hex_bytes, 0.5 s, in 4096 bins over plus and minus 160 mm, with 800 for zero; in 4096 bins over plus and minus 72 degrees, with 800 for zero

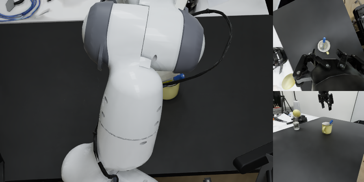R 93 1035 970, 32 94 -8, -34 4 -94, 88. Camera 1241, 0 79 61, 100 0 0

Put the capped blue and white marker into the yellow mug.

7F58077FD8047FA808011
